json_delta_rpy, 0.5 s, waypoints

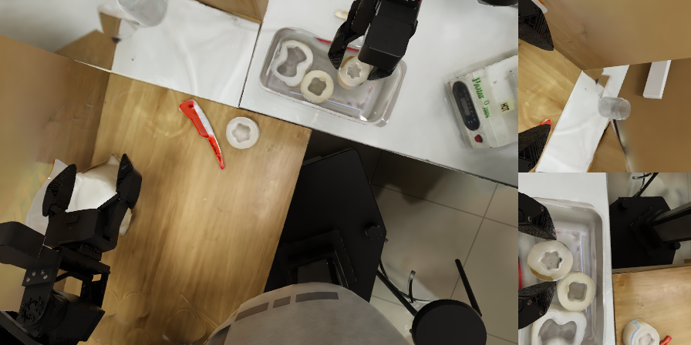R 358 -240 84, -31 28 -91, 65 76 1, 55. L 367 221 197, 79 -13 -60, -17 -99 -1, 92. Camera 281 -103 700, -6 15 -99, -35 -93 -12

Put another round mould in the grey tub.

{"right": {"position": {"x": -1.7, "y": -0.4, "z": -22.0}, "rotation": {"roll": -0.1, "pitch": 0.1, "yaw": 0.0}, "grip": 0.15}}
